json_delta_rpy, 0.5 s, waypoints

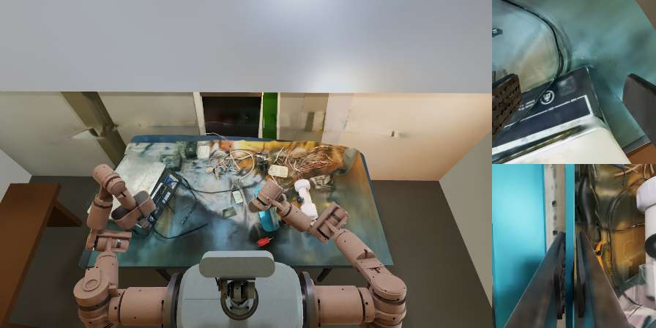R 476 -129 95, 45 -21 -87, 14 -94 31, 5. L 355 417 142, -1 1 -100, -70 72 1, 82. Camera -122 -27 1312, 55 1 -83, 0 -100 -2

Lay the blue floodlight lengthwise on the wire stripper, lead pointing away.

{"right": {"position": {"x": -0.5, "y": 0.9, "z": -10.4}, "rotation": {"roll": 0.0, "pitch": -0.2, "yaw": 0.2}, "grip": 0.00}, "left": {"rotation": {"roll": 0.0, "pitch": 0.1, "yaw": 0.0}}}
